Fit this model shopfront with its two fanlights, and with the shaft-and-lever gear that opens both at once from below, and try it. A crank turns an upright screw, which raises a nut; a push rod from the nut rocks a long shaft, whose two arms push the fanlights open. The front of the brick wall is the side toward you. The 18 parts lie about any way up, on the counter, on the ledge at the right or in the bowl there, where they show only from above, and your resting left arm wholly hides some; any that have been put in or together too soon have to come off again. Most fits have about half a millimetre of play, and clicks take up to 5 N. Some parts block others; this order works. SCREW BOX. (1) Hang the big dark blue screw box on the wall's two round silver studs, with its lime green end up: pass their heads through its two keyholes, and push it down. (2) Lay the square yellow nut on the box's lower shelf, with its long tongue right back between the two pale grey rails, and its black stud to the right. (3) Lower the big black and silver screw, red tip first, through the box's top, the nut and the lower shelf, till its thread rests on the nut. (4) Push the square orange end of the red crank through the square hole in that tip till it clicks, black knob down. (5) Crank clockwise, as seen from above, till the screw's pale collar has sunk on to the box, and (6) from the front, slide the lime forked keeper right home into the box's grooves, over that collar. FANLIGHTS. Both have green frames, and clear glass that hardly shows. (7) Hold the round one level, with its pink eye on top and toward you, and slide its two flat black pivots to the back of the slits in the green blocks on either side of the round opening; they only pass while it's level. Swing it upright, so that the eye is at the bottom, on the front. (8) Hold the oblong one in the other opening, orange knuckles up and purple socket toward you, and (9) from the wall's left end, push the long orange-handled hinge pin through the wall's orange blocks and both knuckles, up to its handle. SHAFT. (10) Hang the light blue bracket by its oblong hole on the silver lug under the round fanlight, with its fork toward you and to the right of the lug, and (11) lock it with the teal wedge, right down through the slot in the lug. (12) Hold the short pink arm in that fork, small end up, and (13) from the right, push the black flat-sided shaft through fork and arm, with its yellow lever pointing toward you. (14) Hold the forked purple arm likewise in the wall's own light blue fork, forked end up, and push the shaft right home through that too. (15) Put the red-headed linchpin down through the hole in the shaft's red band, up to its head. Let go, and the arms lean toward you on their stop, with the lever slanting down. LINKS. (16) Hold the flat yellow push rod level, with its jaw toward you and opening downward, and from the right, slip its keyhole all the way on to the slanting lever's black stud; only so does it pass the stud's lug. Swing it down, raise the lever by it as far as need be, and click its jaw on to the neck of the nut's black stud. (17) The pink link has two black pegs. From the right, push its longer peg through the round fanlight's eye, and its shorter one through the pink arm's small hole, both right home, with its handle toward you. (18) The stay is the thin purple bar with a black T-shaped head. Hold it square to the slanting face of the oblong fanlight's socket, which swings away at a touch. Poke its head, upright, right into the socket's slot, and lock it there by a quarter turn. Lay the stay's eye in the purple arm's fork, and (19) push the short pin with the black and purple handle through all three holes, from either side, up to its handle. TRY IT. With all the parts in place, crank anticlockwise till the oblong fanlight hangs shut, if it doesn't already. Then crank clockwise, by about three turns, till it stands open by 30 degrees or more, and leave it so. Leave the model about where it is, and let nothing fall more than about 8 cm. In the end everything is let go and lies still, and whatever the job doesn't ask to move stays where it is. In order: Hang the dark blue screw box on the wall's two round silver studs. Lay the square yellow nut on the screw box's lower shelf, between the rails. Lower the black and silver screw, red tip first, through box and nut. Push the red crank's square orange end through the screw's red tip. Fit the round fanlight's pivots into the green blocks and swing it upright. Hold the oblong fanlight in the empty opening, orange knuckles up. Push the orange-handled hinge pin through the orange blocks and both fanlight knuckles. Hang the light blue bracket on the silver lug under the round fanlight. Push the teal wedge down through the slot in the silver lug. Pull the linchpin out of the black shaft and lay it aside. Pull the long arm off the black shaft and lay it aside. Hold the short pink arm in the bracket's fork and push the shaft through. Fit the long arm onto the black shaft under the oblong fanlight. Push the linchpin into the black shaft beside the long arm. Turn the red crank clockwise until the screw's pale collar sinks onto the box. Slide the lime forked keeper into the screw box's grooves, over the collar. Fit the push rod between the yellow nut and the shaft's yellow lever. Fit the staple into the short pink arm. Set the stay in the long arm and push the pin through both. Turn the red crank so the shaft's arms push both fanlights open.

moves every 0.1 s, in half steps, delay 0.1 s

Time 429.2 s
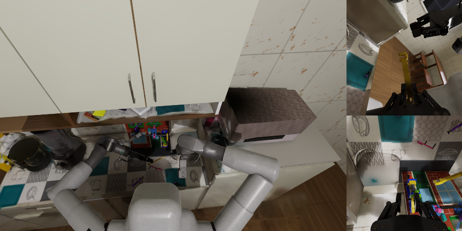C551 R508736370483593531403489480028e589659313 L475745362593526474508416446011e378716311

R476496498516456503500
R476496494516452501500
R478498494516450499500
R480500494518450500500
R483500493520450500500
